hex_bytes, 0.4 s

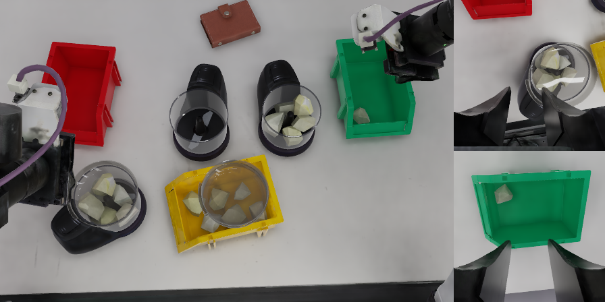R 281 722 431, -42 90 9, -5 -13 99, 48. L -252 696 229, 10 81 57, 99 0 -17, 40. Camera 868, 0 93 36, 100 0 0

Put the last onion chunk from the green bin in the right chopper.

7EB7F484781B81581D712800800800800800800884
